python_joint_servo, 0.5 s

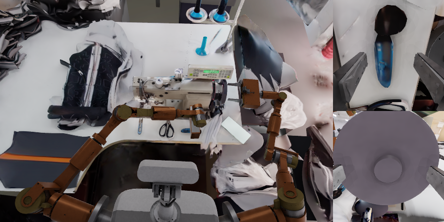R joints 164 -62 -68 -38 98 106 -92, 617 -329 184, 4 100 0, 100 -4 5, 84. L joints -35 106 22 -51 -111 68 7, 438 -141 52, 0 -5 -100, -100 -6 0, 46. Camera -5 9 1235, 42 0 -91, 5 -100 2
right.servo_j([2.869, -1.077, -1.193, -0.660, 1.706, 1.843, -1.602])
right.gripper.move(0.084)
left.servo_j([-0.609, 1.846, 0.382, -0.884, -1.940, 1.184, 0.130])
left.gripper.move(0.046)

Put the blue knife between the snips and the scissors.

left.servo_j([-0.615, 1.782, 0.380, -0.970, -1.920, 1.165, 0.137])
